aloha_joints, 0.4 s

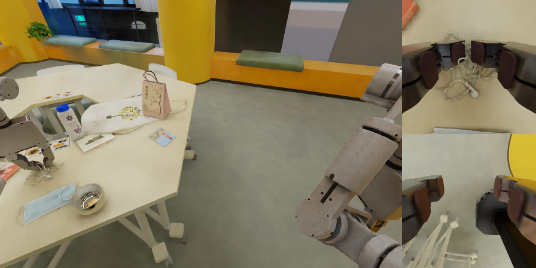R joints 154 -108 -63 -99 120 -142 -144, 360 -441 63, 1 0 -100, -100 -1 -1, 101. L joints -144 -62 107 -60 -25 100 -34, 660 736 8, 17 12 -98, 57 -82 0, 16. Torso joints 193. Base. Camera 60 0 677, 78 0 -63, 0 -100 -1
[-2.512, -1.083, 1.870, -1.051, -0.445, 1.739, -0.598, 0.15, 2.685, -1.881, -1.096, -1.723, 2.102, -2.475, -2.506, 1.00, 0.193, 0.000, 0.000, 0.000]

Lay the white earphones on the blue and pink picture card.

[-2.518, -1.084, 1.872, -1.046, -0.445, 1.741, -0.598, 0.14, 2.685, -1.881, -1.096, -1.723, 2.102, -2.475, -2.506, 1.00, 0.193, 0.000, 0.000, 0.000]
